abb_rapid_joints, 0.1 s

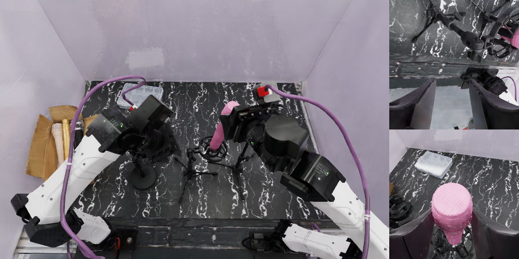R joints 49 62 82 -31 25 16, 264 -94 416, 90 39 -17, 36 -91 -18, 45. L joints -46 87 108 -85 -3 -66, 201 67 299, 35 -29 -89, 29 -87 39, 43. Camera -82 4 899, 53 0 -85, 1 -100 1
T_ROB_R: MoveAbsJ [48.8,62.1,82.4,-30.7,25.0,15.8], vmax, fine, tool0;
T_ROB_R: g_MoveTo 45.4;
T_ROB_L: MoveAbsJ [-45.8,86.6,108.5,-85.0,-3.0,-66.0], vmax, fine, tool0;
T_ROB_L: g_MoveTo 42.9;

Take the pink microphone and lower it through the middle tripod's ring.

T_ROB_R: MoveAbsJ [49.5,60.4,76.7,-27.1,25.6,15.9], vmax, fine, tool0;
T_ROB_R: g_MoveTo 0.1;
T_ROB_L: MoveAbsJ [-41.2,84.1,105.3,-85.0,-2.6,-61.3], vmax, fine, tool0;
T_ROB_L: g_MoveTo 42.1;
